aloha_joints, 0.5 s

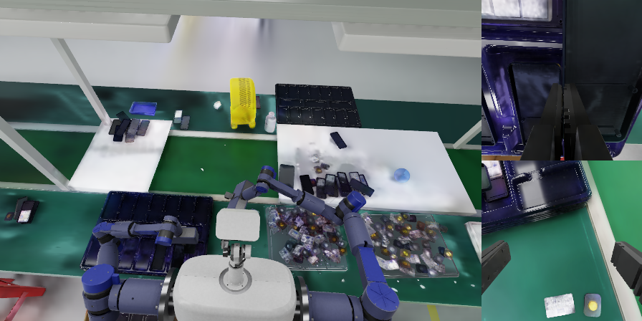R joints 6 86 24 -88 64 80 2, 436 63 181, 14 49 -86, 96 -28 0, 73. L joints 8 64 -21 -131 -66 112 -97, 264 260 87, 0 -1 -100, 5 -100 1, 1. Camera -83 -14 1308, 56 3 -83, 6 -100 1
[0.141, 1.120, -0.369, -2.292, -1.152, 1.960, -1.690, 0.01, 0.102, 1.510, 0.423, -1.541, 1.118, 1.394, 0.027, 0.90]

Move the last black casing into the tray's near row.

[0.098, 1.217, -0.211, -2.442, -1.173, 1.974, -1.966, 0.00, 0.097, 1.510, 0.421, -1.542, 1.116, 1.389, 0.031, 0.90]
